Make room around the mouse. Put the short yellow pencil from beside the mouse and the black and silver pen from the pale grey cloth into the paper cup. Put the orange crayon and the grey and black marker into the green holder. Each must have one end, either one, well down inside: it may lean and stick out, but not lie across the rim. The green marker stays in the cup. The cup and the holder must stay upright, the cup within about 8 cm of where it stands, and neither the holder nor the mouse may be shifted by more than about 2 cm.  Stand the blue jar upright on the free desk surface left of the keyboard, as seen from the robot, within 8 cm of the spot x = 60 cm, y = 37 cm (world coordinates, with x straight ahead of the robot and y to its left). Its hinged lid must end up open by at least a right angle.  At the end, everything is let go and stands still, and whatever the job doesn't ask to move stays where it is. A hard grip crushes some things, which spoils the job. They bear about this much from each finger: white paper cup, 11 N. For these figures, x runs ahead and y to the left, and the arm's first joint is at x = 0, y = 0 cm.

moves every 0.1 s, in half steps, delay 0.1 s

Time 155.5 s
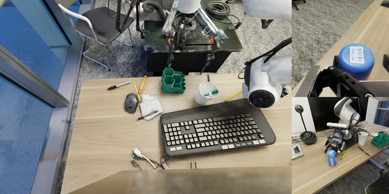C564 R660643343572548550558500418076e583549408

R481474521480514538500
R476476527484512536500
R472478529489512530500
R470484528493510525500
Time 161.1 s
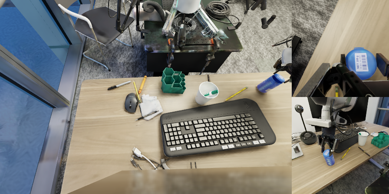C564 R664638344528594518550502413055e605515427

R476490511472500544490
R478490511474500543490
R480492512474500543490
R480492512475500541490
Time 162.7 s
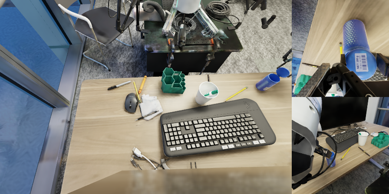C564 R666635349447579471548501412055e636528453

R501502493477498545490
R502502491477498545490
R502502491476498543490
R503504490476498543490
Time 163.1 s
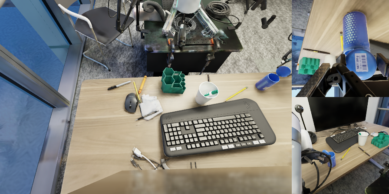C564 R666635350431562463548501412055e641540456

R503504490483498535490
R502502488486498527490
R500502487493500515490
R498502486497500508490
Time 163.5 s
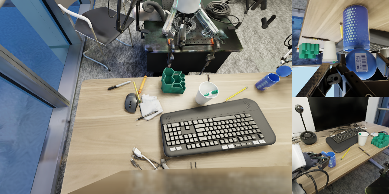C564 R667636350422546457549500413055e643553456

R496502486
R494500488
R492500488
R492500491
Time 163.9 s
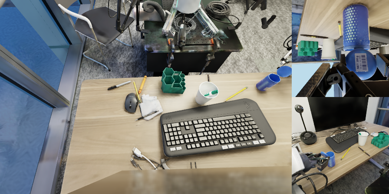C564 R668636350421543456549499413055e643557456

R494502495
hold
R501502506
R502502507
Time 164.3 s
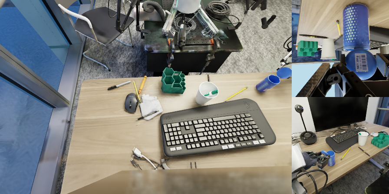C564 R666636348421543456548499412055e642557454

R502502507
R499500504
hold
hold
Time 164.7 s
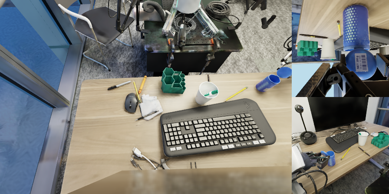C564 R667636348421543456549500413055e642557454

hold
R499500502502500501525
R499500502500500500525
R499500502500500500525
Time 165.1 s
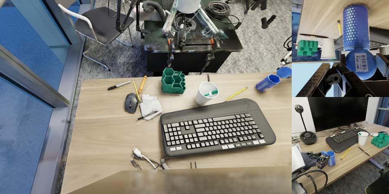C564 R667636349421543457549501413060e642557454

R498498499500500500516
R503474500502500494507
R508452503506500489500
R502418504512500479500
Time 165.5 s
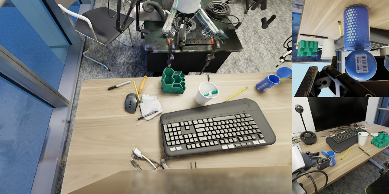C564 R667636349421544457549501413080e642556454

R495394506518500468500
R443412498524502453488
R393442494532504444488
R345478492537506437481
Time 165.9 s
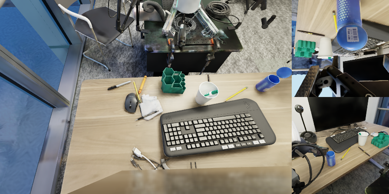C564 R667622344428556459550499413073e640540455

R309504499539508434490
R295520504539508434481
R305522508538508433489
R327512506535506433482
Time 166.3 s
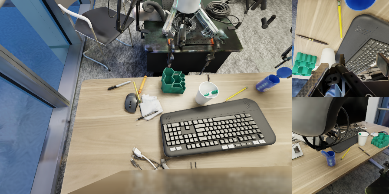C564 R641621337447580472547501412054e628515451

R342500500530504437490
R348492489522504443485
R348490479517504450493
R347494473512506459489
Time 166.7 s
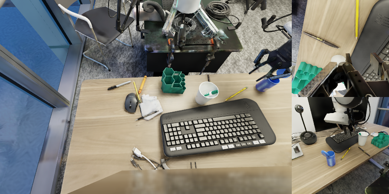C564 R614623334470595489545504411036e609502441

R347500468509506466495
R345504464503506477493
R346508459500506484500
R344512455497506495500
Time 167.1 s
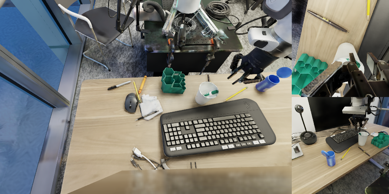C564 R588623329484599496544504410026e594499434

R345514448494506501500
R340520442490506510500
R336526436486504514500
R329530433487504520500
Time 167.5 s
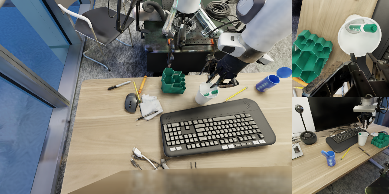C564 R565624324484599495543503410025e586501429

R320530434486504524500
R316528433486504527500
R314526432485504529500
R314532432484504530500
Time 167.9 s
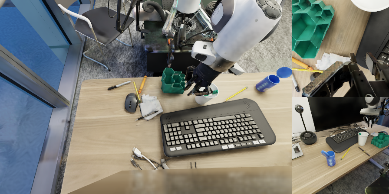C564 R540629317475596491541502409025e582507423

R317538431484504533500
R344562440483504538500
R370584445479504542500
R415584456480504538500
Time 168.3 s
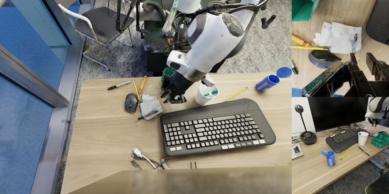C564 R516635311462591486539502408025e578518416

R449576465483502535500
R472542470486502524500
R481508472488502518500
R483486474490502513500
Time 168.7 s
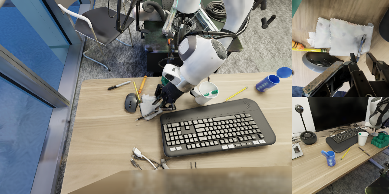C564 R510649309451585482539503408025e581532411

R479474478491502508500
R478476483492502507500
R480480487492502507500
R485486490493502505500
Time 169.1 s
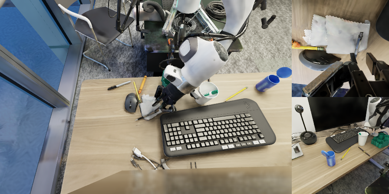C564 R509648307449584480539502408025e582534410

R494494495
hold
hold
hold
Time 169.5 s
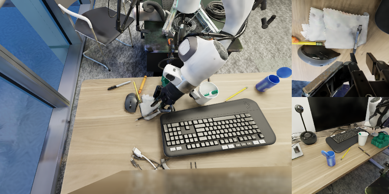C564 R508646306447582479538500407025e583534410

hold
hold
hold
hold
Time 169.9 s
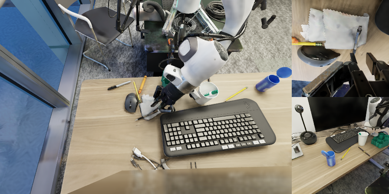C564 R508646306447582478538500407025e583535410

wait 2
R503516500
R504532501
R506546499500502500500
R510556497
R508554493
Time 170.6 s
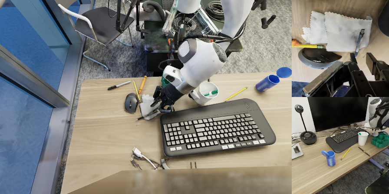C564 R507649307446582479537501407025e584536410

R506550492
R505538491
R505530491
R503524490
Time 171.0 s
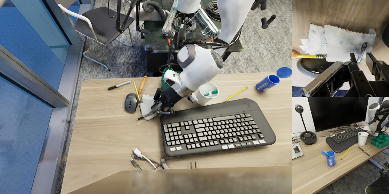C564 R508656307445581479537502407025e584541409

R503520490
R502520491
R501520493
R501516493
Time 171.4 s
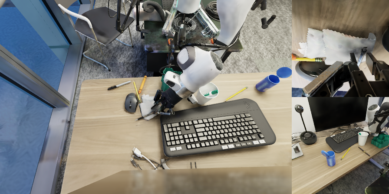C564 R508657307445581479538502407025e584543409

R501514493
R502512491
R503510492
R503510492
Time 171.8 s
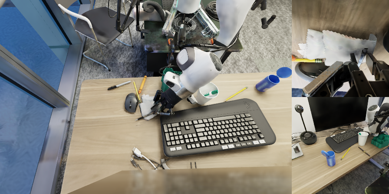C564 R508658307445581479538502407025e584543408

R502510494
R501508496
R501506498
R502504501
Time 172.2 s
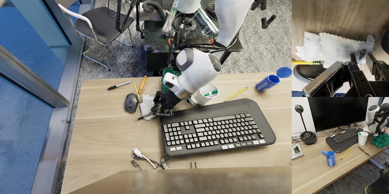C564 R508659306446581479537500407025e583544408

R503504502
R503504502
R503502502
R503502502
hold
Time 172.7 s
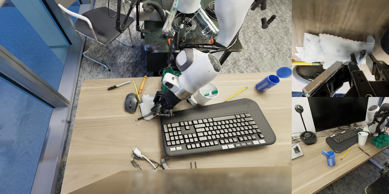C564 R508659306446582479537500407025e582544408

hold
R502500501501500498494
R502500501501500498494
R502500501501500498486
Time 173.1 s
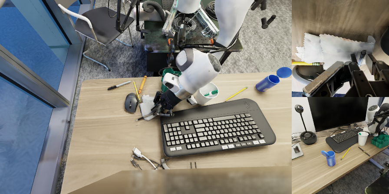C564 R508659306446582479537500407021e582544408

R502500501500500500490
R500498503500502500484
R500500503500502500491
R500498503500502500492
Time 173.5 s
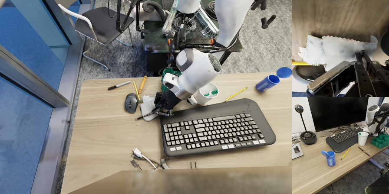C564 R508659306447582479537500407008e582544408

R500498503500502500493
R500476503
R502452501501502498493
R515410507506502487493
R528374512510504475493
